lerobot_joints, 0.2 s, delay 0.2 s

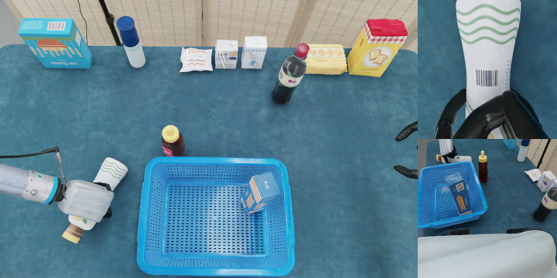R joints 6 -28 48 -111 -61 19 30, 410 -351 305, 19 76 -62, 97 -24 0, 52, tips -14 89 123, -27 132 142, -29 79 90, -40 82 72, -55 80 61. L joints -42 -89 -65 -26 -125 90 -28, 348 287 44, 8 30 -95, -38 -87 -30, 58, tips 17 87 126, 34 135 140, 32 78 86, 43 81 68, 57 78 58. Camera 214 4 832, 37 0 -93, 4 -100 2
{"right_j1.pos": 6.4, "right_j2.pos": -28.4, "right_j3.pos": 47.6, "right_j4.pos": -111.4, "right_j5.pos": -61.1, "right_j6.pos": 18.7, "right_j7.pos": 30.1, "right_grip.pos": 51, "right_thumb_x.pos": -13.7, "right_thumb_y.pos": 89.3, "right_thumb_z.pos": 123.3, "right_index_x.pos": -26.6, "right_index_y.pos": 132.2, "right_index_z.pos": 142.2, "right_middle_x.pos": -29.4, "right_middle_y.pos": 79.0, "right_middle_z.pos": 90.4, "right_ring_x.pos": -40.2, "right_ring_y.pos": 81.7, "right_ring_z.pos": 72.0, "right_little_x.pos": -54.7, "right_little_y.pos": 79.7, "right_little_z.pos": 60.6, "left_j1.pos": -41.9, "left_j2.pos": -89.2, "left_j3.pos": -65.1, "left_j4.pos": -25.8, "left_j5.pos": -125.0, "left_j6.pos": 90.1, "left_j7.pos": -28.0, "left_grip.pos": 57, "left_thumb_x.pos": 16.8, "left_thumb_y.pos": 86.8, "left_thumb_z.pos": 125.5, "left_index_x.pos": 34.5, "left_index_y.pos": 135.0, "left_index_z.pos": 139.8, "left_middle_x.pos": 32.1, "left_middle_y.pos": 78.1, "left_middle_z.pos": 86.1, "left_ring_x.pos": 42.6, "left_ring_y.pos": 80.7, "left_ring_z.pos": 67.8, "left_little_x.pos": 57.4, "left_little_y.pos": 78.0, "left_little_z.pos": 57.7}

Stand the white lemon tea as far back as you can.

{"right_j1.pos": 6.4, "right_j2.pos": -28.4, "right_j3.pos": 47.6, "right_j4.pos": -111.4, "right_j5.pos": -61.1, "right_j6.pos": 18.7, "right_j7.pos": 30.1, "right_grip.pos": 56, "right_thumb_x.pos": -13.5, "right_thumb_y.pos": 89.9, "right_thumb_z.pos": 122.6, "right_index_x.pos": -26.6, "right_index_y.pos": 131.5, "right_index_z.pos": 142.1, "right_middle_x.pos": -29.4, "right_middle_y.pos": 79.0, "right_middle_z.pos": 90.4, "right_ring_x.pos": -40.2, "right_ring_y.pos": 81.7, "right_ring_z.pos": 72.0, "right_little_x.pos": -54.7, "right_little_y.pos": 79.7, "right_little_z.pos": 60.6, "left_j1.pos": -60.4, "left_j2.pos": -85.2, "left_j3.pos": -55.1, "left_j4.pos": -25.3, "left_j5.pos": -116.1, "left_j6.pos": 99.8, "left_j7.pos": -39.0, "left_grip.pos": 13, "left_thumb_x.pos": 16.8, "left_thumb_y.pos": 86.7, "left_thumb_z.pos": 125.6, "left_index_x.pos": 34.5, "left_index_y.pos": 135.0, "left_index_z.pos": 139.8, "left_middle_x.pos": 32.1, "left_middle_y.pos": 78.1, "left_middle_z.pos": 86.1, "left_ring_x.pos": 42.6, "left_ring_y.pos": 80.7, "left_ring_z.pos": 67.8, "left_little_x.pos": 57.4, "left_little_y.pos": 78.0, "left_little_z.pos": 57.7}
